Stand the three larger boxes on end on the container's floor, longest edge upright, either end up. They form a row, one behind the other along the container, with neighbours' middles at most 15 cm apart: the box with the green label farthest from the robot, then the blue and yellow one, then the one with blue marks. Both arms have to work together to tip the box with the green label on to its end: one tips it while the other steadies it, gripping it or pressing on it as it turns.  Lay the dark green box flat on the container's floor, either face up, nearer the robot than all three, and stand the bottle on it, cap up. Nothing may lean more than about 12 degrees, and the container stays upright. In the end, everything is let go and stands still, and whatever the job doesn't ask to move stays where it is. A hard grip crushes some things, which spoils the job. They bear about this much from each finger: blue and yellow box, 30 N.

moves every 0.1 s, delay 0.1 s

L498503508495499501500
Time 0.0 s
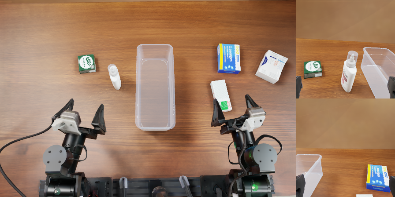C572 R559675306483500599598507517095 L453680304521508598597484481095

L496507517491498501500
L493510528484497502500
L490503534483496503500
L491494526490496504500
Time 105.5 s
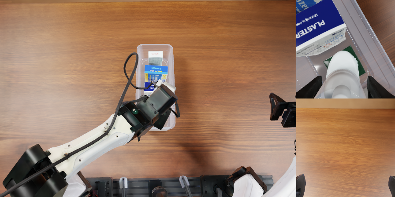C572 R599672307495551586600501505094 L505702304521589540587501450049

L497425486504499495500
L489420488507499492500
L476429489507499493500
L465451491505499495500
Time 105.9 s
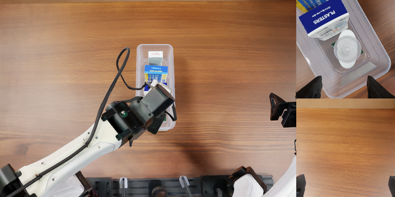C572 R599672307495551586600501505094 L499686297520590538587502450049

L465465497504499496500
L469476498503501497500
L474483496502503498500
L482488495501504498500
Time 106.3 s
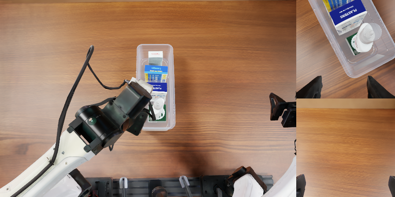C572 R599672307495551586600501505094 L489677296521588542589501454049

L484493493500504499500
L486495493500504500500
L486495493500503500500
L488494493
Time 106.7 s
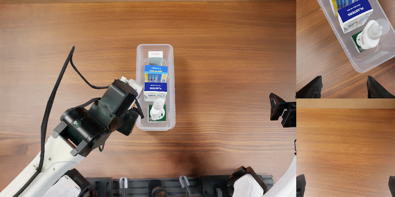C572 R599672307495551586600501505094 L483674296522588543588501453049

L489495493
L489496494
L489496494
L490496494
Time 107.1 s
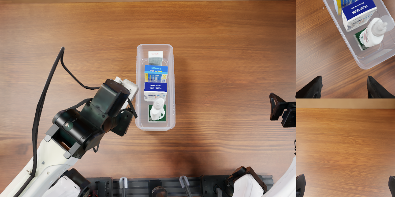C572 R599672307495551586600501505094 L480673295522588543588501453049

L493496494
L496496494
L497497494
L497497495
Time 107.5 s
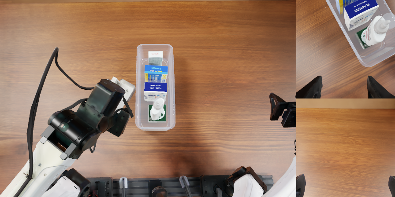C572 R599672307495551586600501505094 L478673295522588543588501452049

L497497495
L498497495
L499497496
L499499498
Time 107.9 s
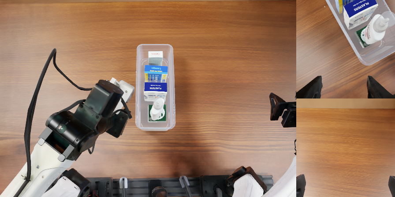C572 R599672307495551586600501505094 L478673294523588542587500451049

hold
hold
hold
hold
